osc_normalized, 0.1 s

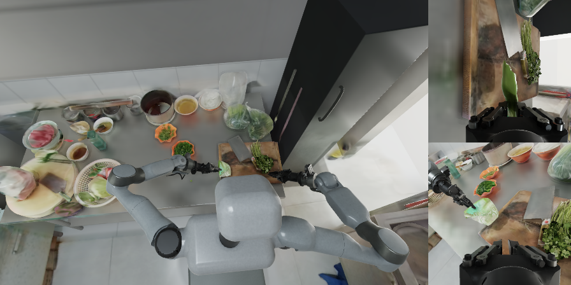R 350 -292 210, 42 71 -57, 62 -68 -39, 14. L 431 -10 131, 2 -83 -56, -1 -56 83, 16. Camera -88 39 1430, 48 -2 -87, -9 -100 -2

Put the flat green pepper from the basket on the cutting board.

[0.000, 0.000, 0.000, 0.000, 0.000, 0.000, 0.68, -0.005, -0.029, -0.063, 0.008, 0.047, -0.008, 0.98]
